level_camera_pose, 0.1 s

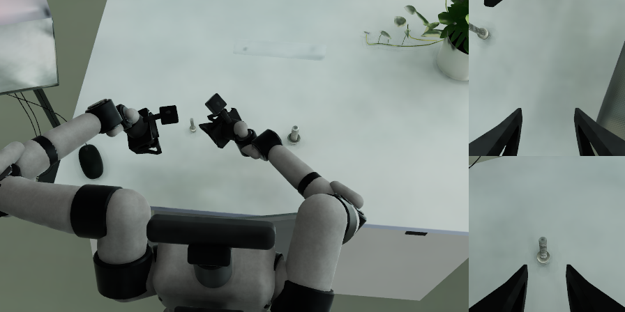R -79 1212 834, -70 47 53, 60 0 80, 35. L -206 1147 723, 37 93 8, 21 0 -98, 48. Camera 1297, 0 86 51, 100 0 0
R480803458430547553560500580035 L449787431537593508521500402048

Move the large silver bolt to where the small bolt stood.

done
